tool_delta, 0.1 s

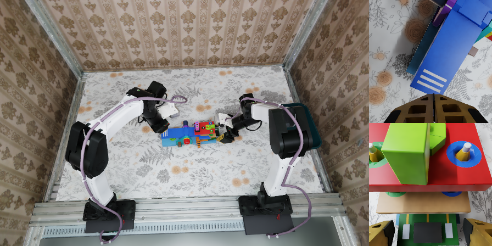R 127 894 459, -75 66 -4, -6 -1 100, 65. L -113 826 443, 24 97 3, 55 -11 -83, 0. Camera 939, -2 87 49, 100 2 0

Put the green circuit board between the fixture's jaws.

R496497491501498502501
